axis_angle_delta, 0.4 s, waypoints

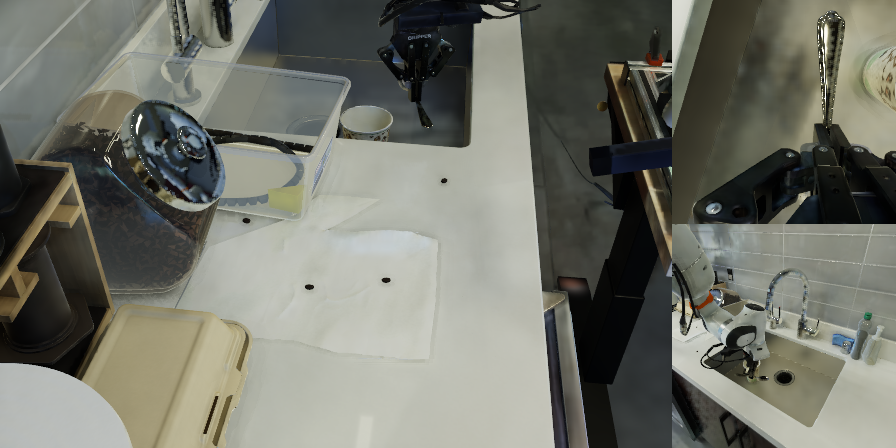R 490 11 126, -4 13 -99, 96 29 0, 7. Camera 492 1124 767, 9 -76 -64, -99 -11 -1

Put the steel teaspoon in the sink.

position: 1.9 -4.0 -5.4; rotation: -0.20 -0.21 0.96 0.4; gripper: 0.0
